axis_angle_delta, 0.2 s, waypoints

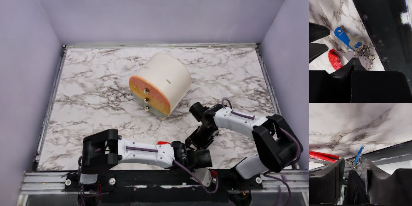R 114 -116 38, -26 25 -93, -71 -70 1, 33. L 67 -66 51, 14 -25 -96, -86 44 -24, 2. Camera -164 38 965, 49 0 -87, -1 -100 0

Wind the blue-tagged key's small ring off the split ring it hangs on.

right position: -0.9 0.0 0.0; rotation: 0.73 0.67 0.13 1.0; gripper: 3.2
left position: 0.0 -0.2 0.2; rotation: -0.08 0.99 -0.15 0.7; gripper: 0.0
